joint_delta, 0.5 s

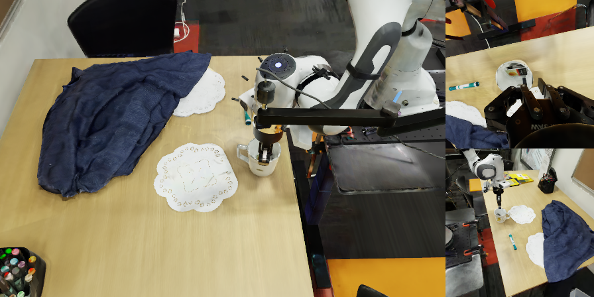R joints 69 24 -35 -143 24 158 25, 392 200 109, -1 -11 -99, 21 97 -11, 32. Camera 543 844 951, -4 -63 -78, -100 6 0

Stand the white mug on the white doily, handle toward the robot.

R440541563520547525446498
